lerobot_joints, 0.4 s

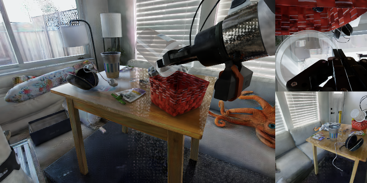R joints -12 21 -42 -101 51 58 -143, 422 -183 141, 1 92 -39, -100 3 6, 5. Camera 102 -429 226, 62 68 -39, 73 -68 -2
{"j1.pos": -11.5, "j2.pos": 21.0, "j3.pos": -42.4, "j4.pos": -101.3, "j5.pos": 50.7, "j6.pos": 58.1, "j7.pos": -142.5, "grip.pos": 6}

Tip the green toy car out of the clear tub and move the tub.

{"j1.pos": -12.7, "j2.pos": 19.6, "j3.pos": -41.2, "j4.pos": -101.8, "j5.pos": 51.4, "j6.pos": 57.2, "j7.pos": -143.5, "grip.pos": 0}
